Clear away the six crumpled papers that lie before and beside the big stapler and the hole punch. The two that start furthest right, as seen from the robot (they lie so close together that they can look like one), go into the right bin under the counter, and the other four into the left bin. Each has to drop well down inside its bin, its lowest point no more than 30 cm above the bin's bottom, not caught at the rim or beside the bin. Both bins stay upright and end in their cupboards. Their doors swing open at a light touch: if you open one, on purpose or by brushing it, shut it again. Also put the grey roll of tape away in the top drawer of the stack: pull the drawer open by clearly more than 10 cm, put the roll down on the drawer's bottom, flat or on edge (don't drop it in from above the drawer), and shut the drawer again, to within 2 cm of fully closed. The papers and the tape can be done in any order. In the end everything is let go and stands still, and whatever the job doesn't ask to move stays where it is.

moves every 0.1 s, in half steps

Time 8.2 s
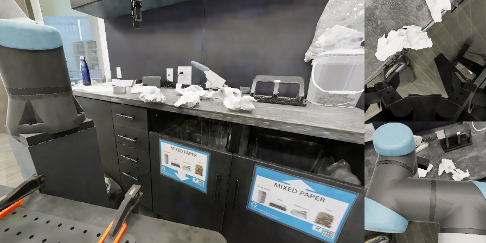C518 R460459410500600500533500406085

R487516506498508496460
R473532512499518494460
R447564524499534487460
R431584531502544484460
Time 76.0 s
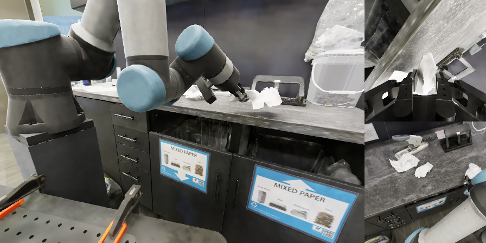C518 R558519378570547555472447580026

R532522365502534495490
R533526364505536496490
R537538367505538502490
R539546373506538504490
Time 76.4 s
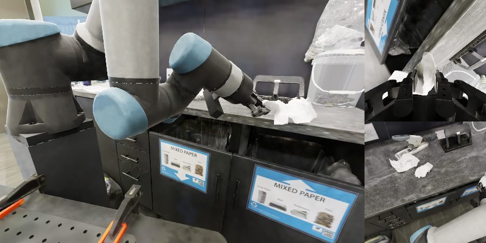C518 R563523356580544541487446583026

R546564403506526513490
R551574429503512516490
R559588471499486518490
R565592497496470515490
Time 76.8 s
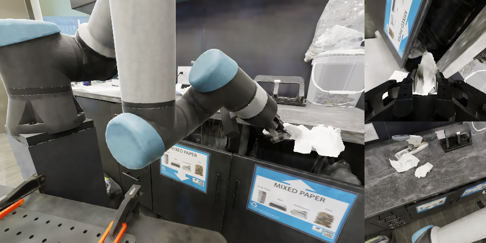C518 R574538343577552536499444583026

R563588524493454510490
R558578537494450505490
R551564545494448496490
R548556549497448493490
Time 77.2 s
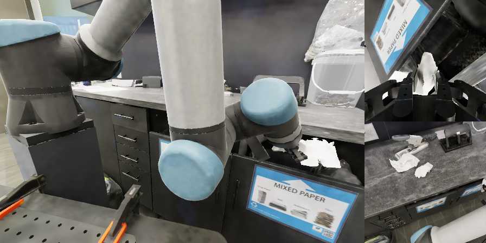C518 R584552349562555556474447581026

R547552556497444484490
R549552561498440481490
R553550568497440475490
R557548569499442474490
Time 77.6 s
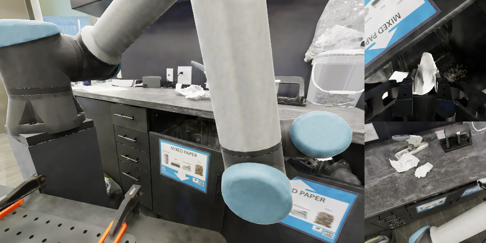C518 R594561360543550575440454565026

R558546570500446471490
R559546572502450471490
R557542569500460471490
R557538564501466473490
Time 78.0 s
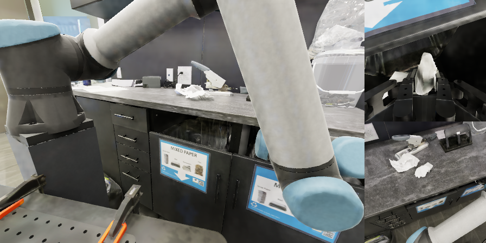C518 R604568372528543586416467544026

R546528549500478480490
R534522537501484487490
R515514519502494495490
R506508508
